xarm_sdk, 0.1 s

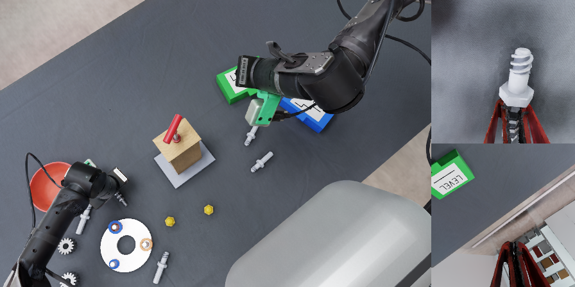R 421 -175 365, 63 3 -78, 48 77 41, 0. L 492 202 15, 6 1 -100, 11 -99 -1, 13. Camera 222 61 919, 21 -17 -96, -63 -77 0
right.set_servo_cartesian([420.8, -175.2, 364.6, 152.1, 28.1, 134.3])
right.set_gripper_position(0)
left.set_servo_cartesian([492.0, 201.7, 14.8, -179.7, -3.6, 6.0])
left.set_gripper_position(107)

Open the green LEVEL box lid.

right.set_servo_cartesian([415.8, -213.7, 334.4, 144.1, 18.0, 115.8])
left.set_servo_cartesian([491.1, 199.8, 11.8, -179.7, -3.5, 5.6])
left.set_gripper_position(0)
